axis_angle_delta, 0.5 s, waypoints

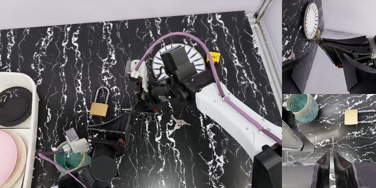R 328 -28 158, 2 87 -50, 96 -15 -23, 6. L 282 0 167, 95 -22 -23, 22 -4 97, 64. Camera 55 -33 847, 41 -2 -91, -9 -100 -1

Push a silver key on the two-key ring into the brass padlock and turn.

right position: -1.2 -1.7 4.0; rotation: -0.04 -0.21 -0.98 11.4; gripper: 0.0
left position: 2.4 3.1 -3.3; rotation: 0.76 0.35 -0.55 27.1; gripper: 8.1
